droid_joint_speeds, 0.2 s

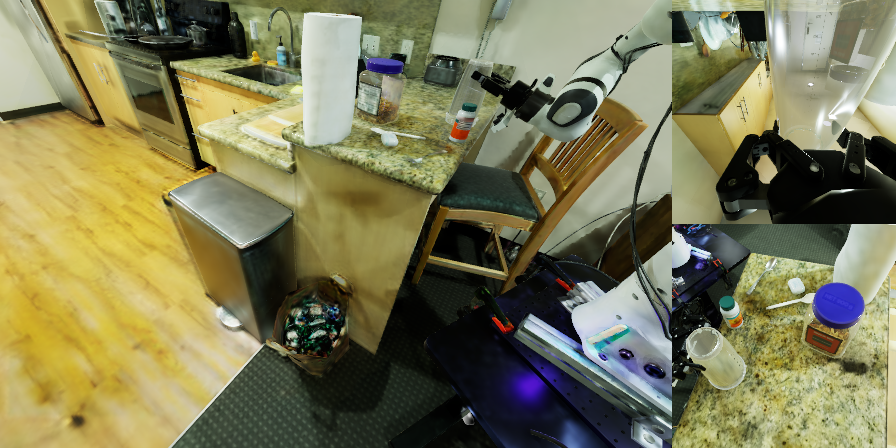R joints -42 27 6 -118 119 91 -150, 674 -206 162, 84 45 32, -47 88 1, 77. Camera 33 632 319, 66 -38 -65, -46 -89 6

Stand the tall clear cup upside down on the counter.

[-0.01, -0.01, 0.01, -0.01, 0.00, 0.00, -0.01, 0.58]
